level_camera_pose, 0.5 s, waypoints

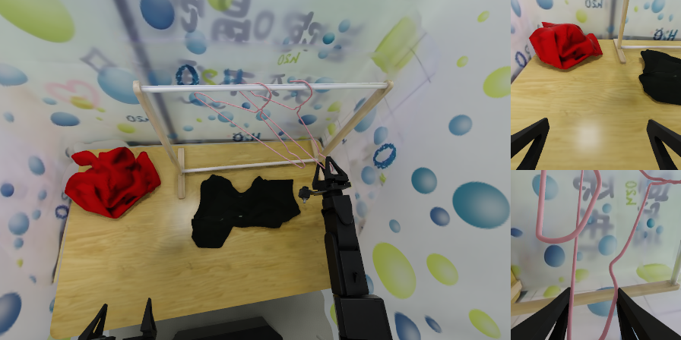R 296 547 283, -15 -9 98, 12 -99 -8, 45. L -226 660 -98, -9 36 93, 99 -3 11, 100. Base. Camera 794, 13 90 41, 99 -15 0
R574637321485491598512401492045 L444665225491536593599497511100 B500500500

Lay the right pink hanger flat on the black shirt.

R571634320484493598512401495000 L444665225491536593599497511099
